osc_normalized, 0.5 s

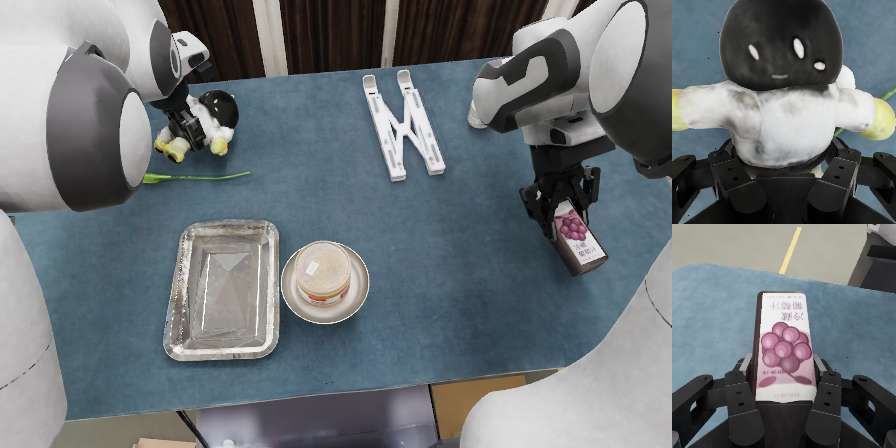R 370 -438 89, -67 -20 -71, -25 97 -4, 47. L 654 219 72, 2 -3 -100, -80 -60 0, 69. Camera 4 -16 824, 49 -4 -87, -10 -100 -1

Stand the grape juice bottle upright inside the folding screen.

[-0.002, 0.000, -0.009, 0.007, 0.001, 0.001, 0.83, -0.003, 0.001, -0.005, 0.007, 0.001, -0.014, 0.33]
